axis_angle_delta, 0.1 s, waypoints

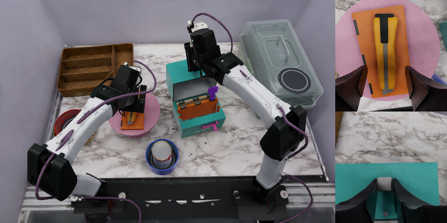R 447 -56 258, 80 21 -56, 27 -96 2, 22. L 308 176 169, 57 -8 -82, -15 -99 0, 60. Camera -156 38 956, 48 0 -88, -1 -100 -1

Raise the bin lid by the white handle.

right position: 2.9 1.3 -1.9; rotation: 0.13 0.83 0.53 2.6; gripper: 1.2
left position: 0.0 0.0 0.1; rotation: -0.66 -0.74 -0.07 0.2; gripper: 6.0
